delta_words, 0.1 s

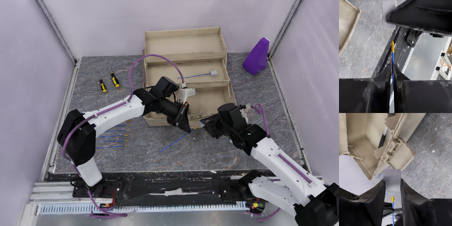R 127 774 402, -24 70 67, 40 70 -59, 24. L 57 768 372, 79 60 -15, 42 -70 -57, 1. Camera 943, -2 86 50, 100 2 0

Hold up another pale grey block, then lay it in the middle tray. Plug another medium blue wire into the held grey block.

R right 0 close 24 L right 4 up 3 away 3 tipaway 1 tipright 1 close 1
